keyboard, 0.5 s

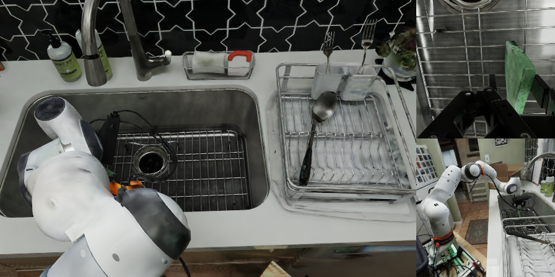R -363 901 476, -1 99 12, -5 12 -99, 46. Camera 778, -1 85 53, 100 2 0

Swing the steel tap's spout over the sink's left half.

> d16 r100 s14 i2 e5 j3 x8
